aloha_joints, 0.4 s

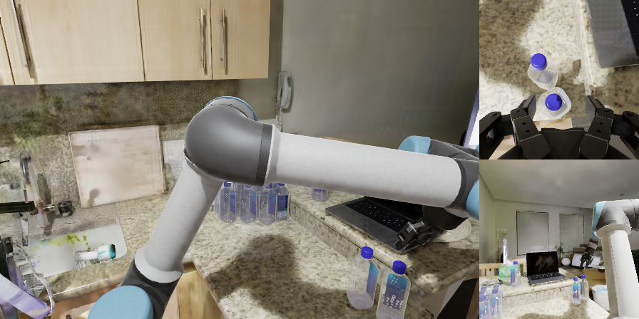R joints -231 -63 71 -85 -66 -119, 574 -343 461, 19 41 -89, 91 -43 0, 62. Camera -174 -468 882, 70 65 -31, 68 -73 0
[-4.038, -1.103, 1.239, -1.480, -1.155, -2.074, 0.73]

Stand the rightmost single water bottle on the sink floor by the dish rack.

[-4.072, -1.117, 1.264, -1.462, -1.151, -2.133, 0.73]
